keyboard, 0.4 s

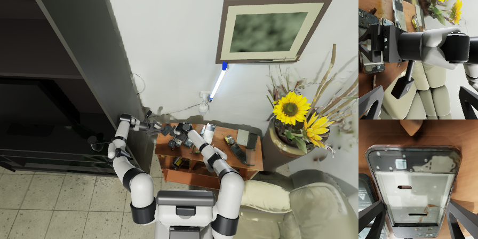R -18 1264 651, 7 99 12, -87 0 49, 69. L -136 1110 625, 95 30 -6, 27 -93 -25, 88. Camera 1279, -1 85 53, 100 2 0

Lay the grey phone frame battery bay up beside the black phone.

R> a2 f2 w1 i5 l3 x11
